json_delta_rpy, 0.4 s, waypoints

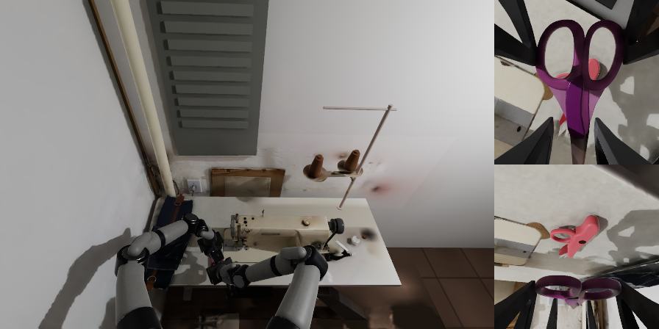R 379 35 88, 55 29 -78, -48 88 -1, 64. L 437 60 95, -18 -10 -98, -45 89 -1, 34. Camera -100 -53 1207, 71 -3 -71, 0 -100 3

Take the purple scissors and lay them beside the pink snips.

{"right": {"position": {"x": 0.6, "y": 0.3, "z": 0.6}, "rotation": {"roll": 0.0, "pitch": -0.1, "yaw": 0.0}, "grip": 0.27}, "left": {"position": {"x": 0.7, "y": 3.9, "z": -5.7}, "rotation": {"roll": 0.5, "pitch": -0.1, "yaw": -0.4}, "grip": 0.00}}
